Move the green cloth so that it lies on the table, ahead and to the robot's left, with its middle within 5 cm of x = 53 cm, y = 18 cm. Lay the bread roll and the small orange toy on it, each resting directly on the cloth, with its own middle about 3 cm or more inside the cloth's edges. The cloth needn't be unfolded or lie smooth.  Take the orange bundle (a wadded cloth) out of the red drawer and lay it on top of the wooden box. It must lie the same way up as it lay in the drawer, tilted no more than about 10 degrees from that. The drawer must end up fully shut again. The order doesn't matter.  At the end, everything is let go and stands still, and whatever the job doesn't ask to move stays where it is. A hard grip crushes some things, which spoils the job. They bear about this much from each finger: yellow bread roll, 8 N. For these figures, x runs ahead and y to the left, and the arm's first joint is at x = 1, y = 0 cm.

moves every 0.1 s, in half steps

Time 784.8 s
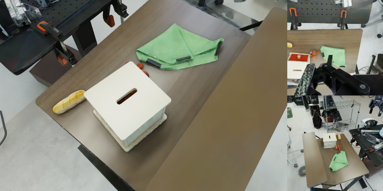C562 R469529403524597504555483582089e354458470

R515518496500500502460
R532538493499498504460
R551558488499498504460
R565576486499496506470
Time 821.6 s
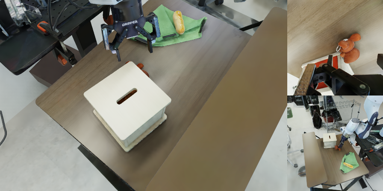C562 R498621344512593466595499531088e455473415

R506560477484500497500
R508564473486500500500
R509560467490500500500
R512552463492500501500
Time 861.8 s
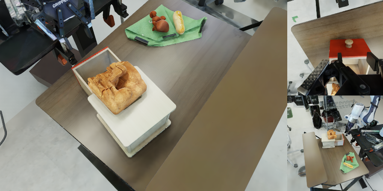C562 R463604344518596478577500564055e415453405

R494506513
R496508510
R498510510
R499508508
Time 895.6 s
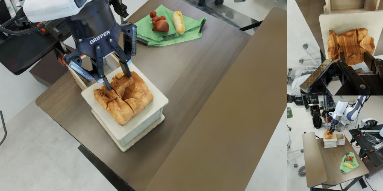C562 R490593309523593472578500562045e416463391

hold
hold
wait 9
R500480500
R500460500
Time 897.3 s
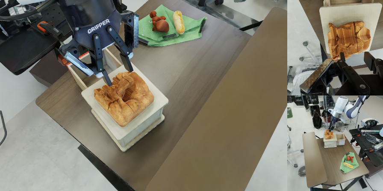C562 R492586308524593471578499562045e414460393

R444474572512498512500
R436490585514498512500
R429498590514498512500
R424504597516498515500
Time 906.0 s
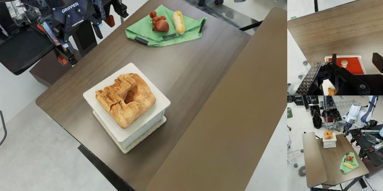C562 R468605342517597480577499564079e414454401

R489490518500500502514
R489490517500500500505
R490490513
R492490509
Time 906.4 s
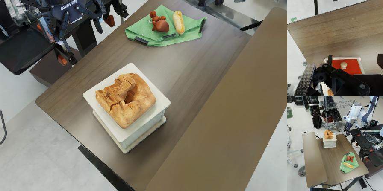C562 R467604344516597481577499564089e413453403

R495492503
R500494500
hold
hold
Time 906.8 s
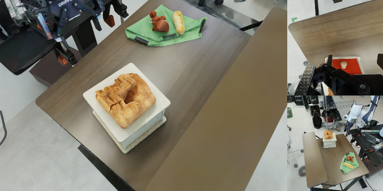C562 R466603344517597480577500564089e413452404

R502504498
R502504498
R502504498
R502504498
R502504498
R502504498
R502504498
R502504498
R502504498
R502504498
R502504498
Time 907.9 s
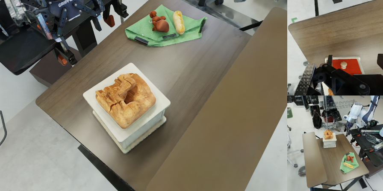C562 R466603344517597481577499564089e413452404

R503502496
R503500496
R503500496
R503500496
hold
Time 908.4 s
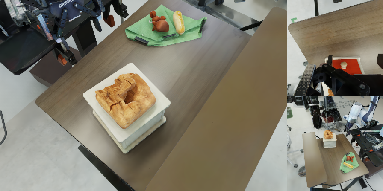C562 R467603344517597481577499564089e413453404

hold
hold
hold
hold
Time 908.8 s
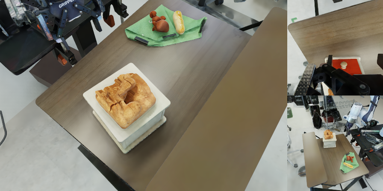C562 R467603344517597481577499564089e413453403

done
